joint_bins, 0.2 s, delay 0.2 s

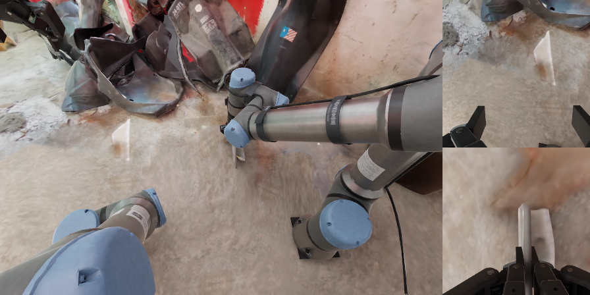R joints -41 -97 -123 -51 92 49, 385 -91 68, -4 0 -100, 0 -100 0, 7. L joints -67 -60 -90 -99 99 21, 324 388 513, 25 27 -93, 10 -96 -25, 87. Camera -110 6 749, 56 -5 -83, -4 -100 3

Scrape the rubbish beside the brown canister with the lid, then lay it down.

126 129 127 128 128 124 0 128 128 128 128 128 128 255
